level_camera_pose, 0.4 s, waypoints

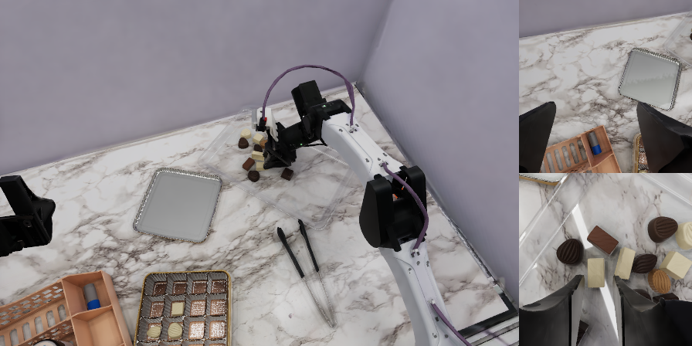R 17 725 493, -80 60 -1, -2 -1 100, 29. L -350 429 208, -13 42 90, 99 -1 15, 87. Camera 765, 0 85 53, 100 0 0
R504681373420560499498499600029 L413607302487542590599499515087

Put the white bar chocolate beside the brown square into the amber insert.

R504685372420560497498503600030
